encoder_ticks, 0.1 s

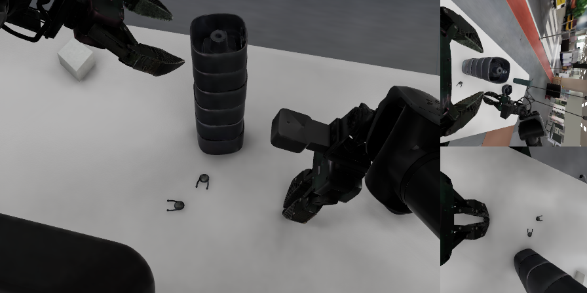R joints -68 -33 89 -63 -19 12 57, 516 -135 16, -5 41 -91, 99 12 0, 10. L joints -63 36 -51 -81 41 44 -43, 615 55 249, 31 -76 -57, -90 -43 9, 94. Camera -13 -144 951, 55 13 -83, 23 -97 0
1272,1669,3066,1329,1835,2181,2702,10,1327,2460,1464,1123,2518,2545,1558,94

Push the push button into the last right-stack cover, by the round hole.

1275,1672,3066,1332,1836,2179,2698,0,1396,2468,1549,1035,2646,2684,1715,83
